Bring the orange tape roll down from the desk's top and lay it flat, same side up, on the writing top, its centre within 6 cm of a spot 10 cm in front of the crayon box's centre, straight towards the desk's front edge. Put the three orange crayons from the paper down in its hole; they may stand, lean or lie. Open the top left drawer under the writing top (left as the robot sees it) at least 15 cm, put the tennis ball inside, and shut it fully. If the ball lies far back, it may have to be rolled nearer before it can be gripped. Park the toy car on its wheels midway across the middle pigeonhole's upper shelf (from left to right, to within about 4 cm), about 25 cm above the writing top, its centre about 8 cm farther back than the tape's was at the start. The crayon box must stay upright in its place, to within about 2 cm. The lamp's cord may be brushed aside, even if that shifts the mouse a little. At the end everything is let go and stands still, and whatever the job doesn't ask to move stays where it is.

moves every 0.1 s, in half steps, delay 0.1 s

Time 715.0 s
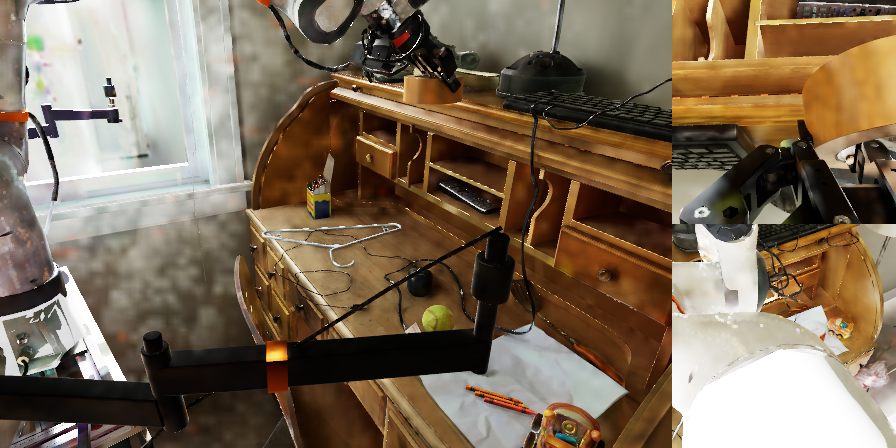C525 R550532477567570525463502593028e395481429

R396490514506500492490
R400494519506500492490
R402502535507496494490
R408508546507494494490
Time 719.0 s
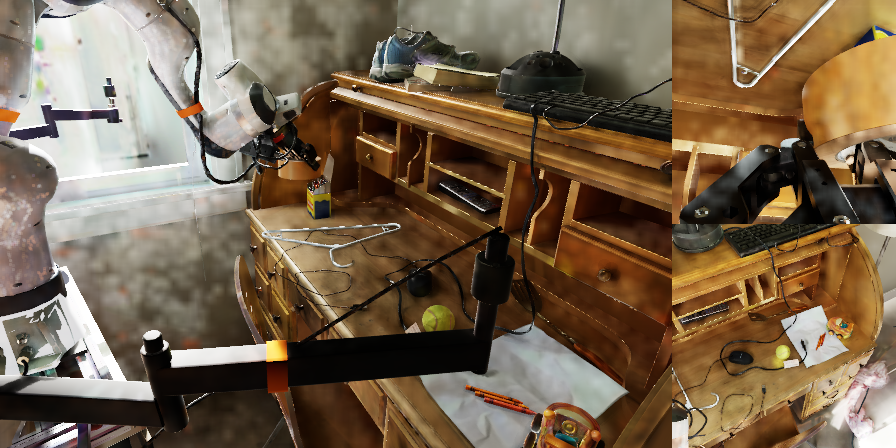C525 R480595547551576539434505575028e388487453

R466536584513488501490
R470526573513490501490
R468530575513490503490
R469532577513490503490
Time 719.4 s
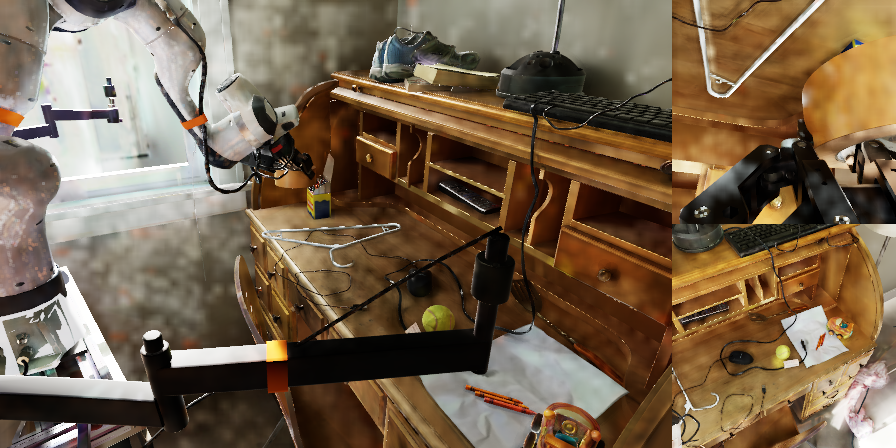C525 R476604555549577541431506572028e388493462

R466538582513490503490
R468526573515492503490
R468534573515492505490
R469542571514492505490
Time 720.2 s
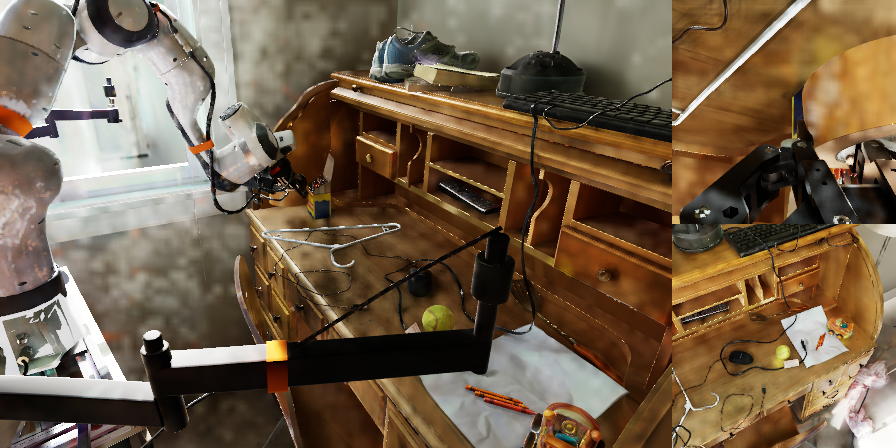C525 R471623566545578544426505567028e390507475

R482548545515498503490
R483544543515498501490
R486522538515498501490
R489512533515498501490
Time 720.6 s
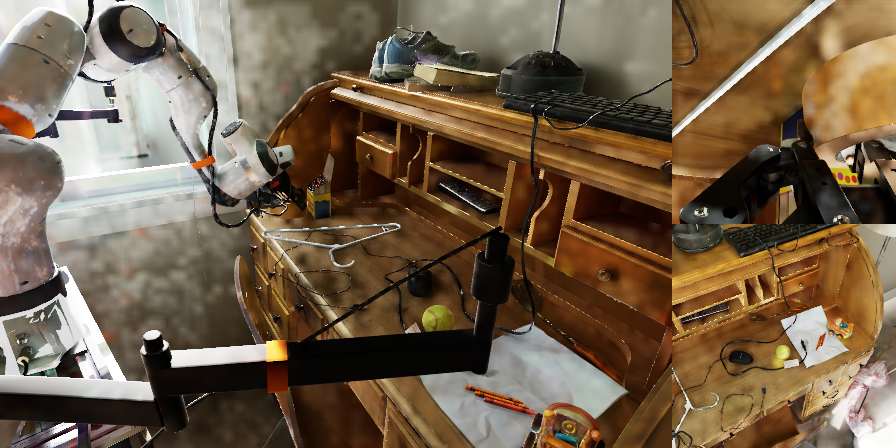C525 R469633568544578544426505567028e389514481

R493504530515498501490
R494500526515498503490
R491498525513498503490
R491500523513498503490
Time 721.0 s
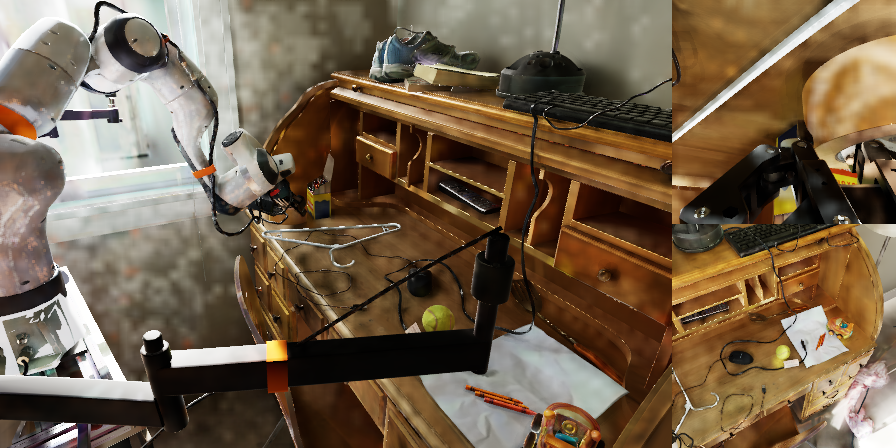C525 R469637570545577545425504566028e388519484

R490504521511500504490
R490508517511500504490
R488514517509498504490
R487514515509498502490
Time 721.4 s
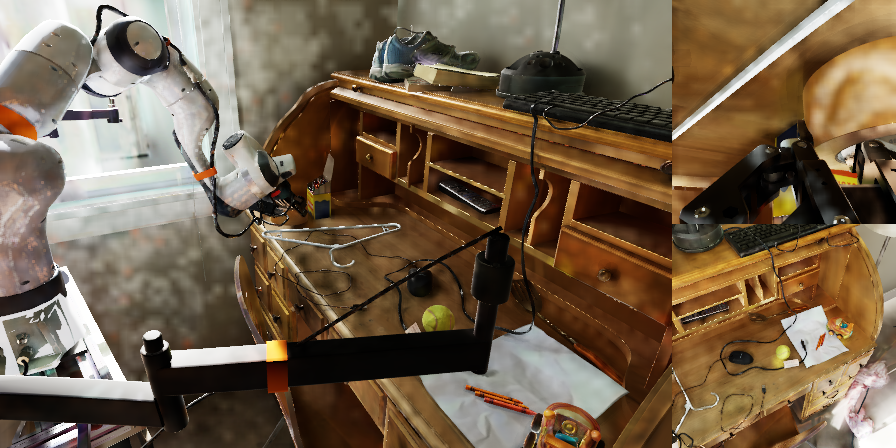C525 R470638571545577546425503567028e389520484

R487512513509498502490
R487508513507498503490
R486506511507498503490
R486504511507500503490
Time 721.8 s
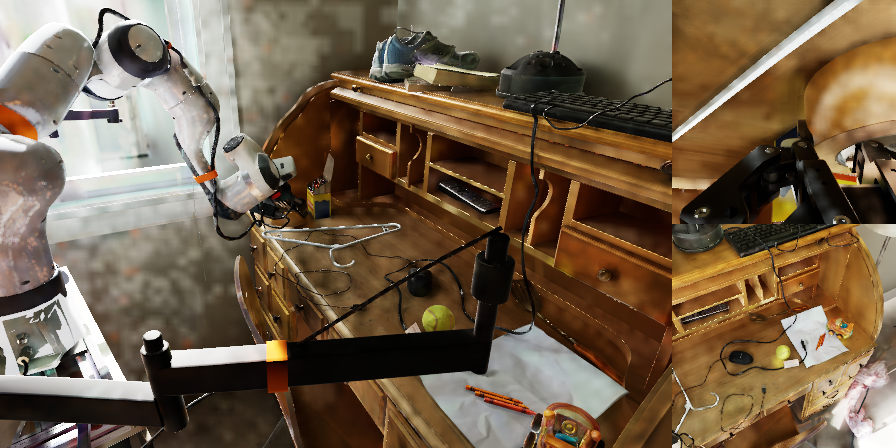C525 R470639571544576547425503566027e389522485

R486502511507500503490
R486502511507500503490
R488500509
R488500509
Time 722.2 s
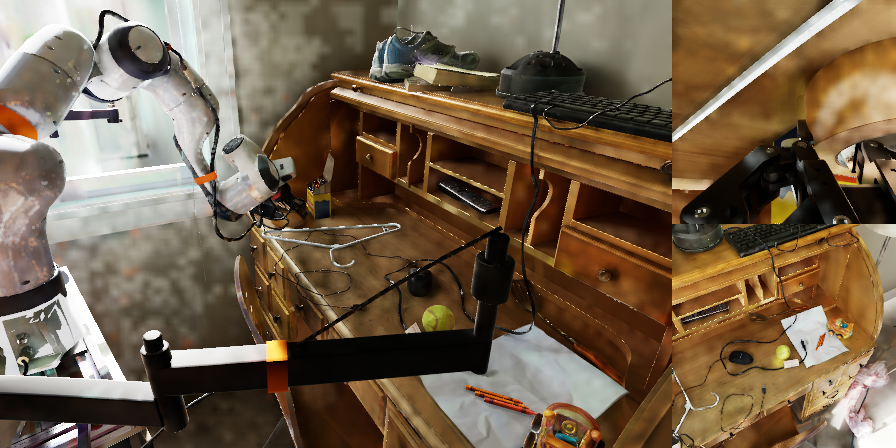C525 R470640571545576547426502567027e388522485

R487500507
R487500507
R489500507503498503524
R489500505503500503524
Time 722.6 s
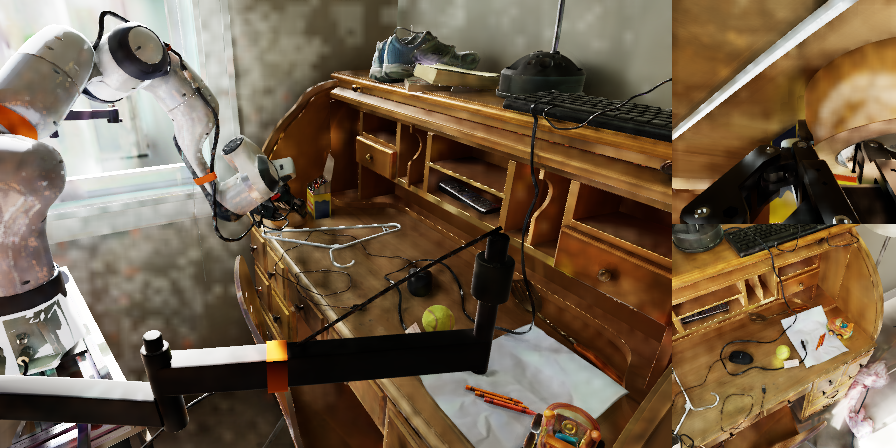C525 R469640572544575548425501566027e388523486

R491500504503500503524
R497496503502500501514
R502490501
R506488501
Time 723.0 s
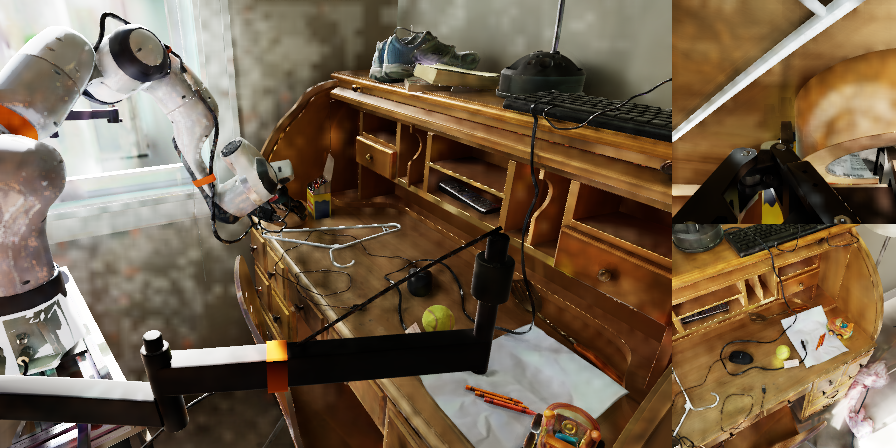C525 R467641572543576549425500566050e388523486

R506488499
R506490499
R505492497
R505492495
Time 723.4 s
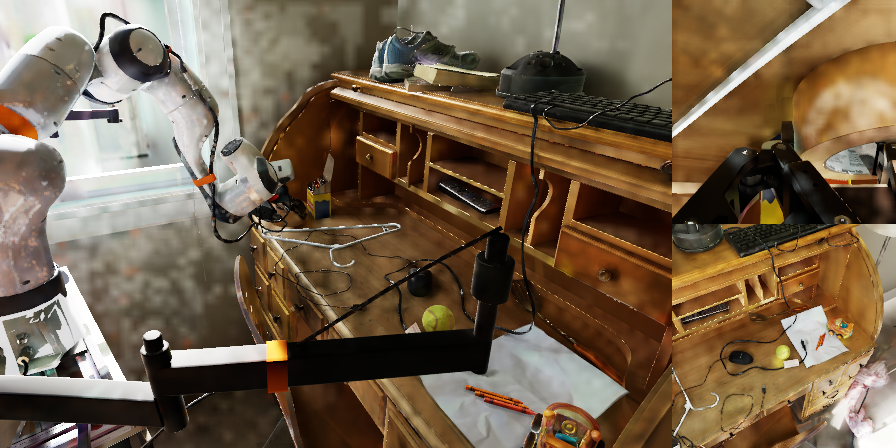C525 R467641573543575549425500566050e388523486

R503494495
R501496496
R499460496
R497426497
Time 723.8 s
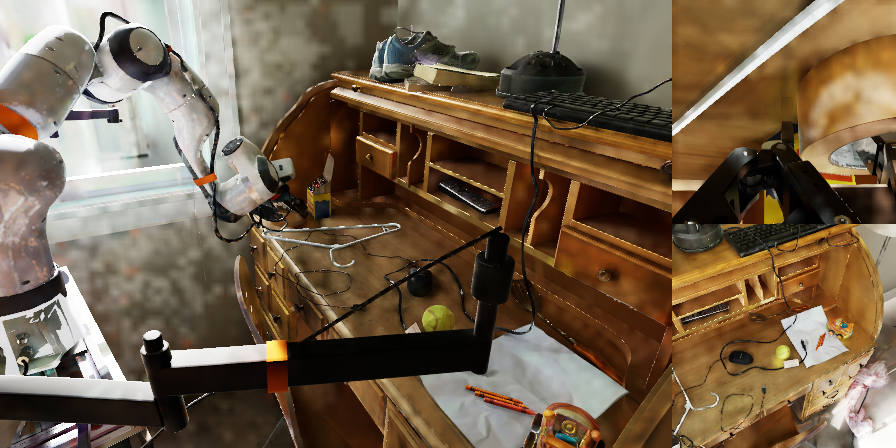C525 R468639573544575550425499566050e388521485

R498388490
R495366479
R497376462492498502500
R498396449490498502500
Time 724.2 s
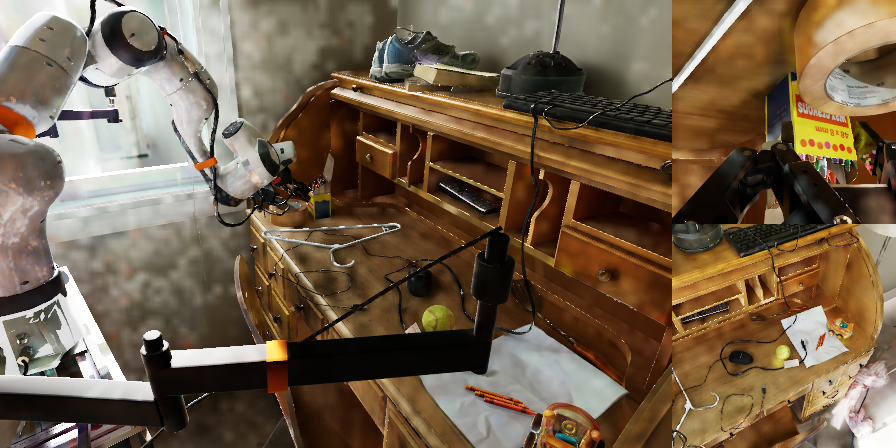C525 R471625575545573551426498567050e389514480

R504428431489502505500
R510452420490508509500
R515476408490512511500
R522492400490514511500
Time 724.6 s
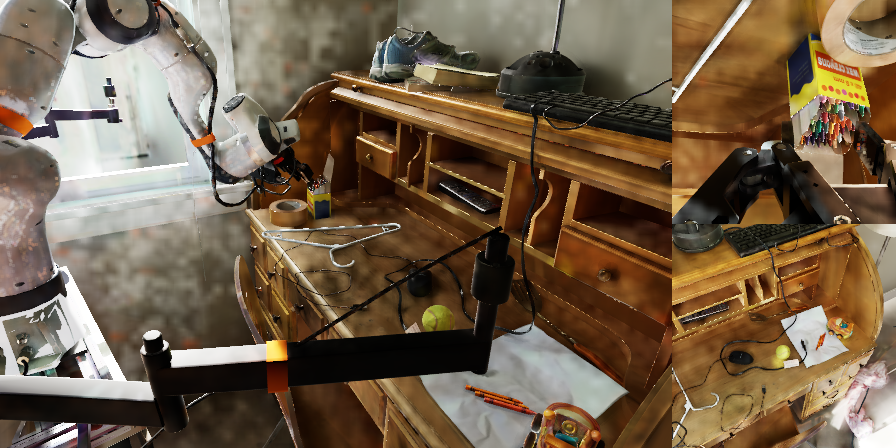C525 R474611567545574549429497570050e392502470

R523500398490514509500
R525506398490512509500
R526508399490512509500
R528510401490512509500
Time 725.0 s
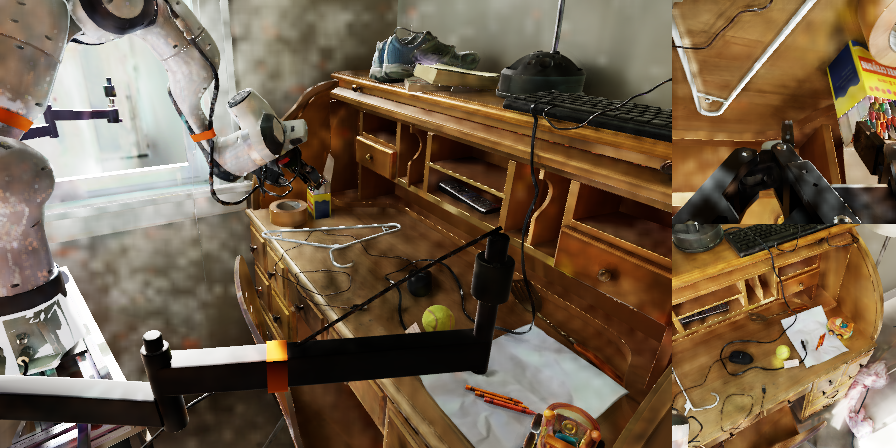C525 R481610553546577544436494577050e396496462

R519508422491508506500
R519508422492508508500
R518508420492510508500
R526508410490512509500
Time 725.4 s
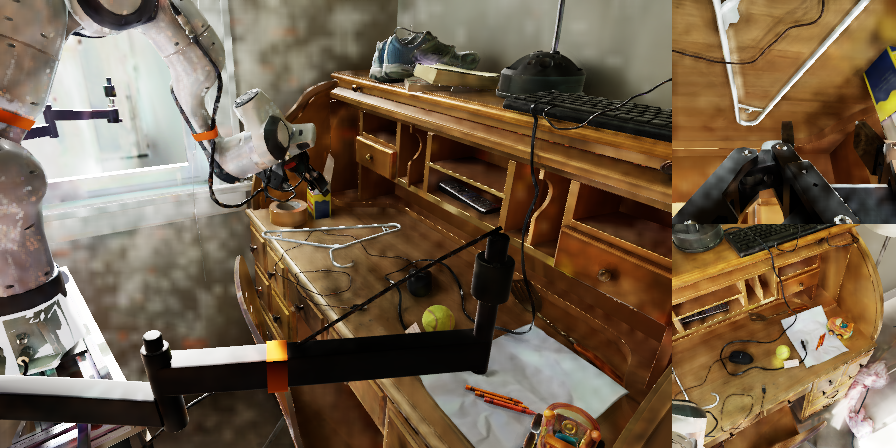C525 R486611543546579541441493581050e399494456

R519506426491508506500
R521506423491510506500
R521506421492510508500
R526508412492512510500
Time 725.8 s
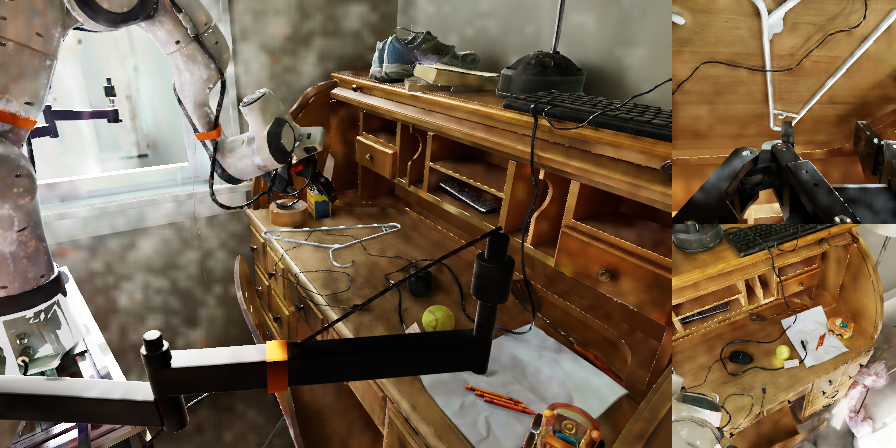C525 R492611531546581536448492585050e402492449

R520506428492510508500
R523506423492510508500
R522508421492512508500
R525510414492514510500
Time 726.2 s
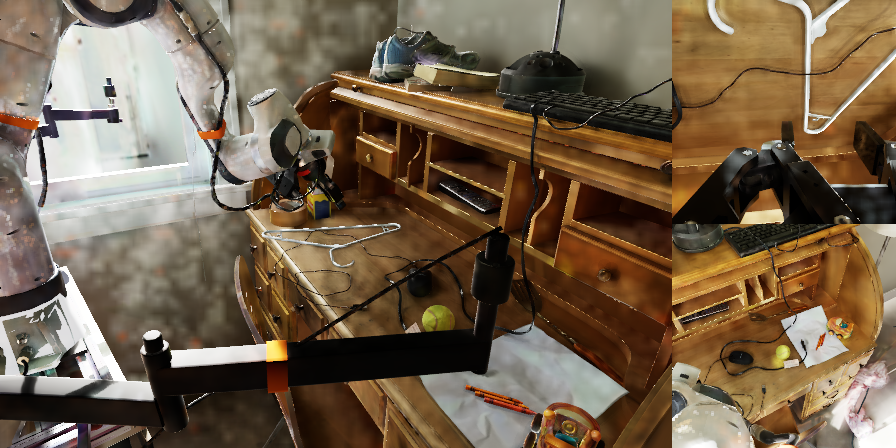C525 R498611520546583532453491588050e405491443

R518510428494510508500
R519508426494510510500
R521510421494512510500
R527510414493514512500
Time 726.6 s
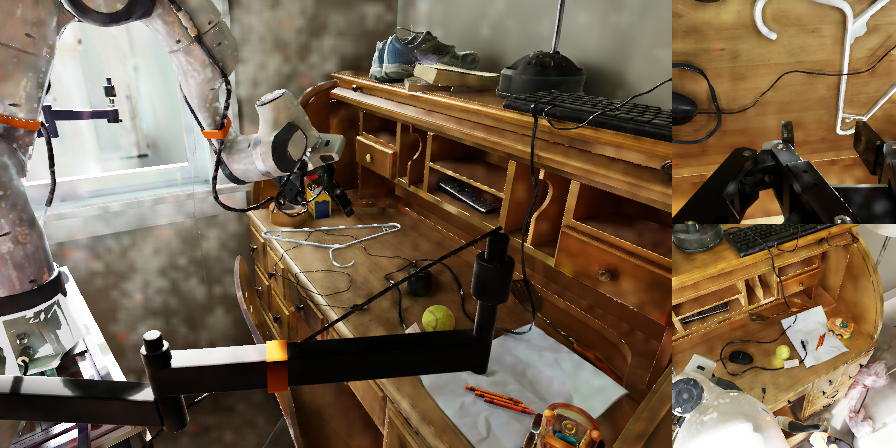C525 R504612510545585529460490591050e407490437

R520508429494510510500
R520508428494510510500
R521508425494512510500
R527508415494514510500
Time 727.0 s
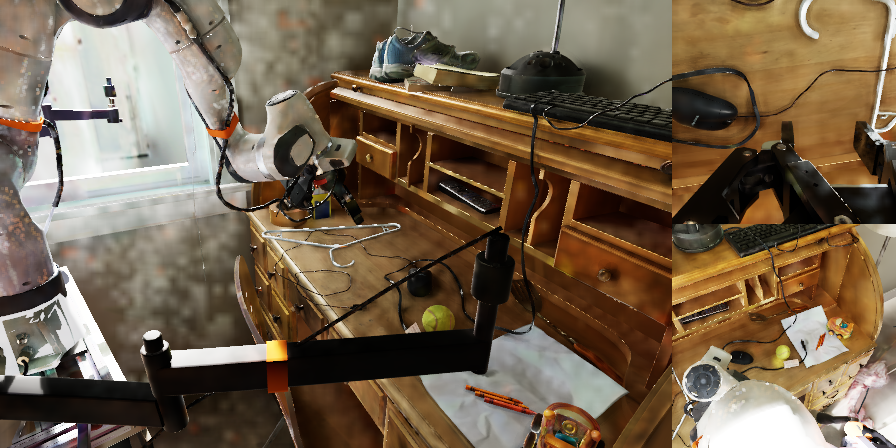C525 R509612500544586526466490593050e409490432

R519508432494510510500
R522506429494510510500
R526508428495512512500
R532508418495514512500
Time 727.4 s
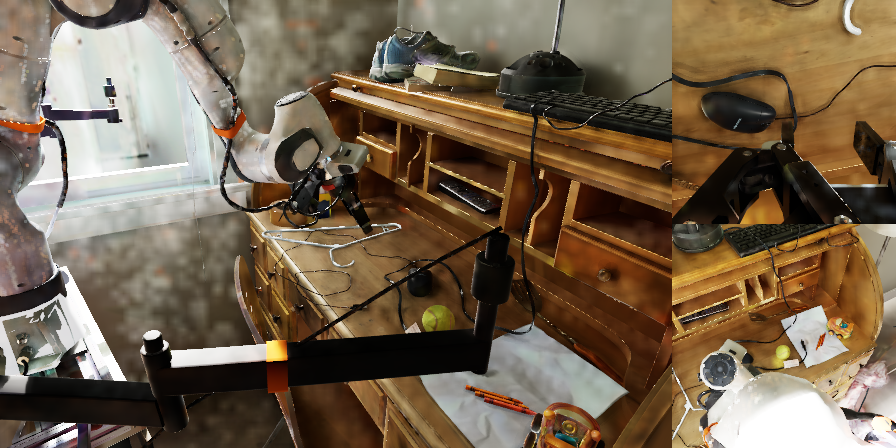C525 R514613488543588521473490596050e410490427

R528506436494510510500
R530506435496510509500
R534508435496510511500
R538510425496512511500
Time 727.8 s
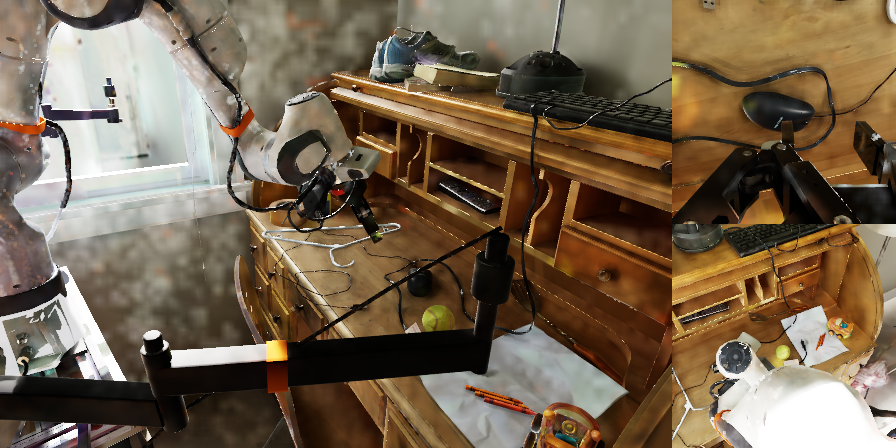C525 R518613478542589517480490597050e411490424

R533510441496510509500
R537512438496510509500
R539516437498512511500
R545518428499514513500
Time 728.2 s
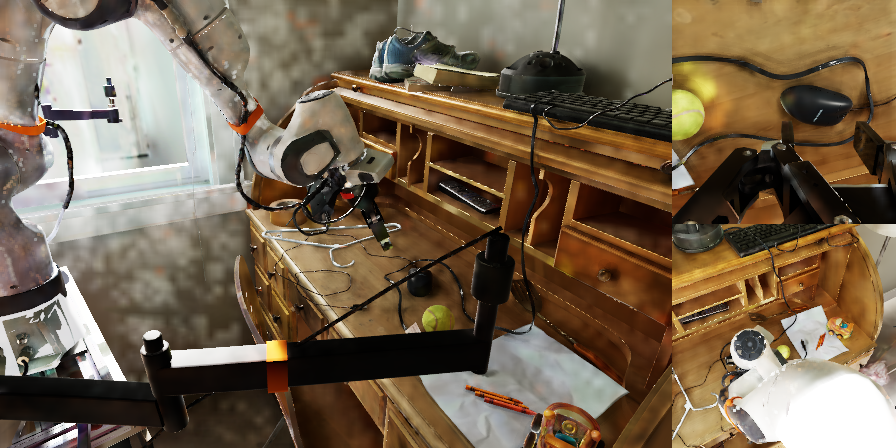C525 R523612467540591513487492599050e411490420

R538520444498510511500
R542520441498510511500
R544522440499510513500
R548522431499512513500
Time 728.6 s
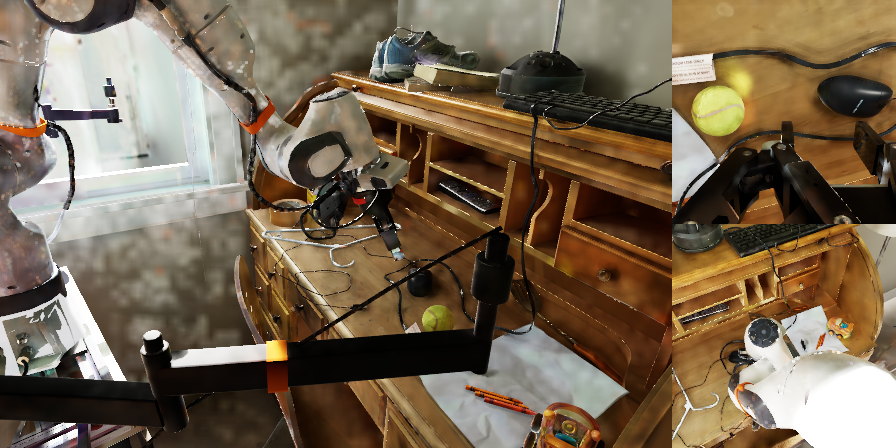C525 R529612455538592509495492600050e413491417

R541520445500510510500
R544522440500510510500
R545524436501510512500
R549524427499512513500
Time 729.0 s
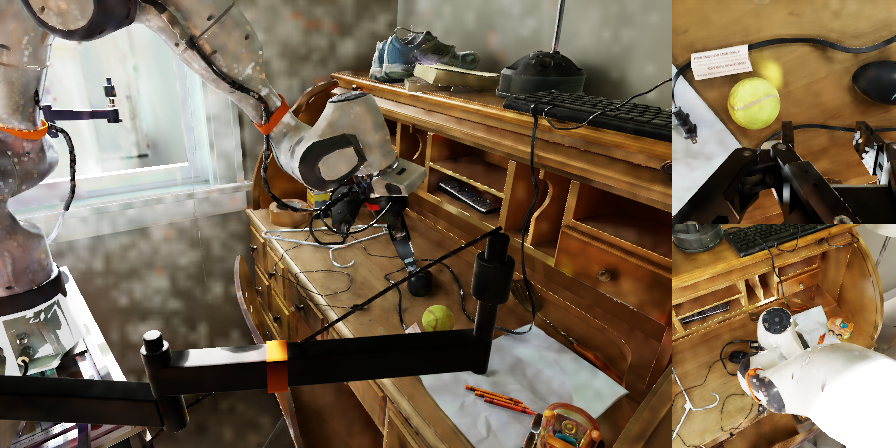C525 R533612446536593507501492600050e415493415

R544522440498510511500
R545522436498510511500
R546524434501512512500
R550524425499514513500
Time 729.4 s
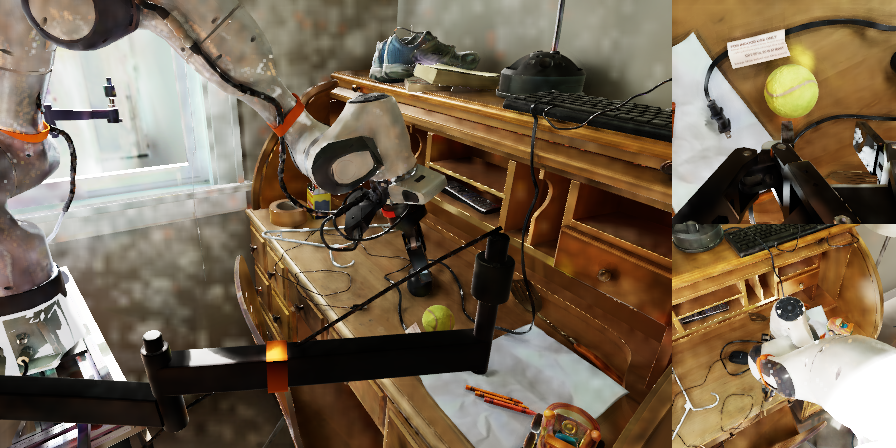C525 R539613435532595503509493599050e418496412

R543522439500510510500
R545524436500510510500
R546526434500510510500
R550528425499512513500
